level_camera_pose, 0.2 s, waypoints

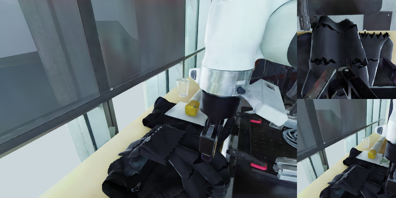R 132 284 284, -4 100 3, -54 0 -84, 55. Camera 444, -4 41 91, 100 9 0
R533571321496600503446500416055

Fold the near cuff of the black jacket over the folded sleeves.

R533573321495600503445500417055
